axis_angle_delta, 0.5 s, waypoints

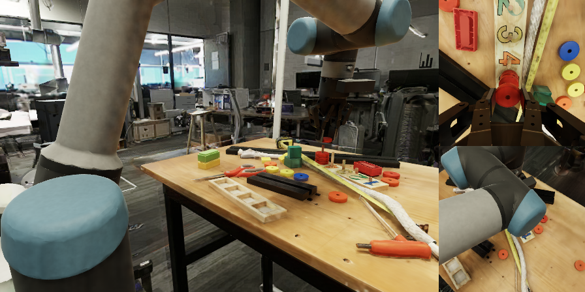R 642 53 99, 6 14 -99, -94 34 -1, 33. Camera -40 -308 244, 62 75 -23, 77 -64 -3

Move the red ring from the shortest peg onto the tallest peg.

position: 0.4 0.6 0.2; rotation: 0.69 0.07 -0.73 2.1; gripper: 2.1
